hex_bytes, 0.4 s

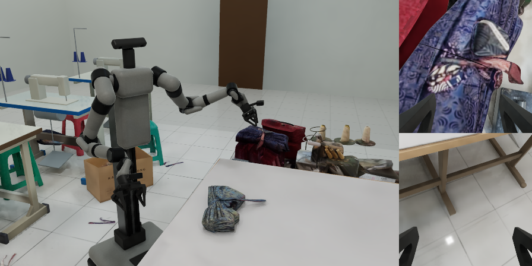R -264 772 1254, 42 64 -64, -73 -18 -66, 89. L 333 667 1998, 56 82 -15, -25 -1 -97, 60. Base. Camera 922, 0 34 94, 100 0 0

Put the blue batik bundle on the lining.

80080080080080080002B7E07718098227D77C6518800800800
